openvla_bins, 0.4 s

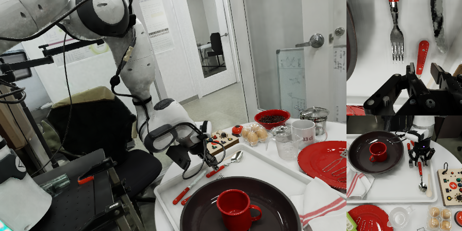R 157 198 815, 55 70 45, -44 -21 87, 36. Camera 551, -27 -90 -35

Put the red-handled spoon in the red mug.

130 135 131 128 128 128 103
